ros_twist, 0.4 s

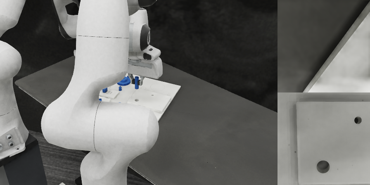R 461 57 112, -9 -8 -99, 28 -96 5, 15. L 498 322 20, -36 -39 -85, 73 -68 1, 0. Camera -382 -705 840, 62 55 -57, 66 -75 0

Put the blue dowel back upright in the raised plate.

right_twist: {linear: {x: 0.001, y: -0.001, z: 0.000}, angular: {x: -0.01, y: 0.00, z: 0.00}}
right_gripper: {position: 0.000}
left_twist: {linear: {x: 0.001, y: -0.001, z: 0.001}, angular: {x: 0.00, y: 0.00, z: 0.00}}
left_gripper: {position: 0.000}
